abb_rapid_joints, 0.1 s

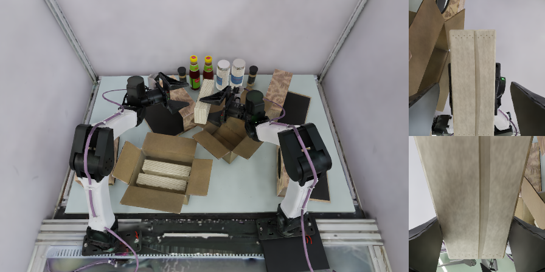R joints 14 106 55 44 -49 99, 403 -51 226, 46 89 -7, -23 5 -97, 70. L joints -16 123 85 23 50 -90, 483 14 214, 40 -90 -15, 24 -6 97, 84. Camera -139 -14 951, 50 -3 -86, -8 -100 -1
T_ROB_R: MoveAbsJ [13.8,105.6,54.9,44.4,-48.5,99.2], vmax, fine, tool0;
T_ROB_R: g_MoveTo 69.9;
T_ROB_L: MoveAbsJ [-15.5,122.9,84.5,23.4,49.9,-89.6], vmax, fine, tool0;
T_ROB_L: g_MoveTo 84.2;

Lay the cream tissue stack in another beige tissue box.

T_ROB_R: g_MoveTo 63.4;
T_ROB_L: MoveAbsJ [-17.1,123.1,84.5,24.8,48.2,-90.4], vmax, fine, tool0;
T_ROB_L: g_MoveTo 85.0;
